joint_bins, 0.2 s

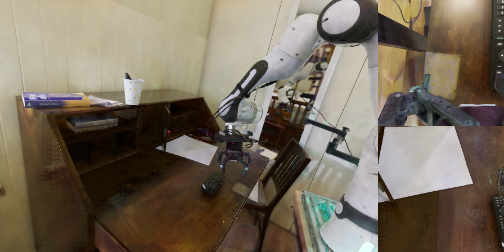R joints -10 22 -17 -133 22 129 51, 370 -162 42, -26 34 -90, 95 -6 -29, 88. Camera 341 588 474, 33 -89 -32, -91 -39 16

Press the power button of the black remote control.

128 128 128 128 128 128 128 255
